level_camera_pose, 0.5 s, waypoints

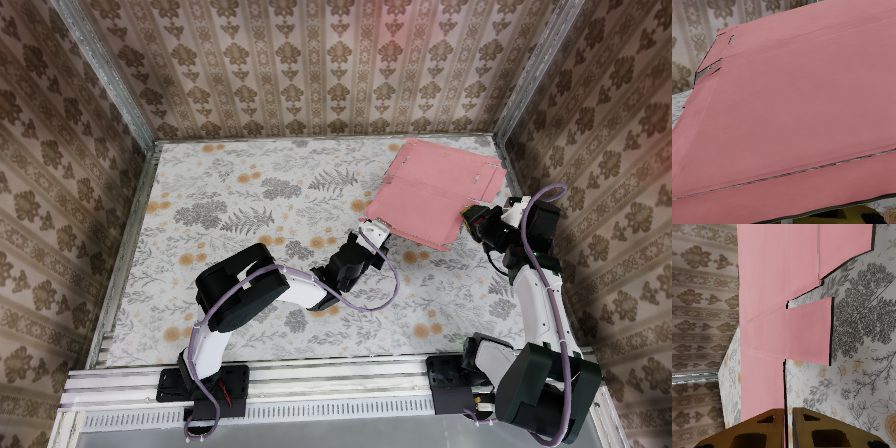R 315 740 478, -42 45 79, 43 86 -26, 1. L 128 800 470, 58 14 81, 81 2 -58, 0. Camera 935, 1 86 52, 100 -1 0
R579685369458545579543586474001 L532700368558514581581502442000

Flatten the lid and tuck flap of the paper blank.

R578685369456546578543586474000
